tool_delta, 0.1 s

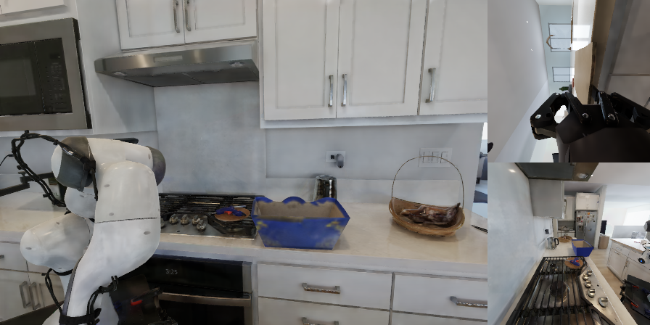R -217 498 45, -10 -1 -99, 0 100 -1, 44. Camera 519, 0 17 99, 100 3 0

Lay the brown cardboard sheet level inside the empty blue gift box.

R496509506500500500496
